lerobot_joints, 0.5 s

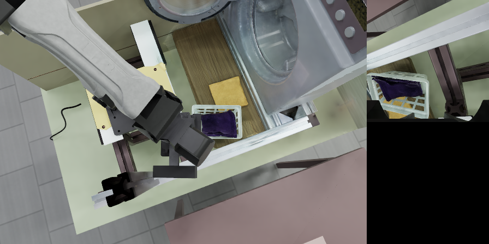R joints -56 75 35 -38 -8 55, 160 -132 112, 23 -9 -97, -91 34 -24, 46. Camera 108 -246 718, 7 19 -98, 94 -34 0
{"j1.pos": -56.0, "j2.pos": 74.7, "j3.pos": 34.5, "j4.pos": -38.5, "j5.pos": -8.0, "j6.pos": 55.2, "grip.pos": 63}

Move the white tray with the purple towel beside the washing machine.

{"j1.pos": -54.1, "j2.pos": 85.7, "j3.pos": 30.0, "j4.pos": -23.2, "j5.pos": -7.8, "j6.pos": 56.6, "grip.pos": 63}
